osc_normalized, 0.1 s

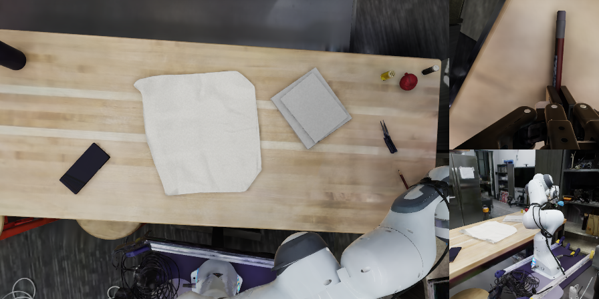R 378 -608 13, -2 -1 -100, -55 83 0, 7. Camera 456 54 939, 0 -3 -100, 12 -99 3

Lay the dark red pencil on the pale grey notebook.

[0.000, 0.000, 0.000, 0.000, 0.000, 0.000, 1.00]
